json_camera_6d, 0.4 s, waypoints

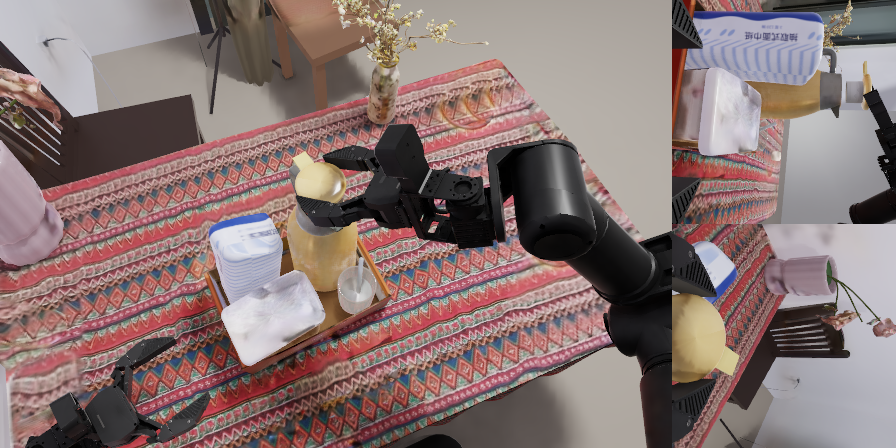R -33 -66 690, -78 -17 60, 47 -79 39, 78. L -230 232 763, 77 -47 43, 63 70 -35, 107. Camera 925, 0 -44 -90
{"right": {"position": [-0.033, -0.066, 0.690], "rotation": [-0.413, -0.585, -0.698, 0.472, -0.793, 0.386], "gripper": 0.078}, "left": {"position": [-0.230, 0.232, 0.763], "rotation": [0.134, -0.539, -0.832, 0.626, 0.696, -0.351], "gripper": 0.107}}

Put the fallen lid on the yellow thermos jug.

{"right": {"position": [-0.036, -0.065, 0.696], "rotation": [-0.414, -0.584, -0.699, 0.471, -0.794, 0.384], "gripper": 0.065}, "left": {"position": [-0.230, 0.232, 0.763], "rotation": [0.134, -0.539, -0.832, 0.626, 0.697, -0.351], "gripper": 0.108}}
